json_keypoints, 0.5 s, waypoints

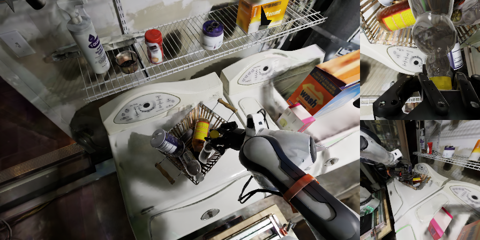R 440 -53 231, 64 43 -64, -56 83 0, 33. Camera 196 184 909, 45 -20 -87, -40 -91 0
{"arm": {"points": [363.6, -104.5, 307.5, 455.0, -74.9, 230.8, 425.2, -30.9, 230.6]}}

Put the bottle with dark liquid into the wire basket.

{"arm": {"points": [364.8, -105.7, 308.8, 465.9, -90.9, 231.3, 414.8, -16.5, 231.4]}}
